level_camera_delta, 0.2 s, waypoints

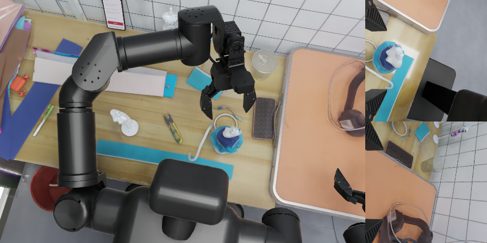R 488 1018 155, -16 59 79, 98 3 17, 108. L 131 986 293, 10 87 -49, -98 0 -20, 96. Camera 1281, 0 96 27, 100 0 0

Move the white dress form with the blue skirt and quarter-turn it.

L503507495500500500495
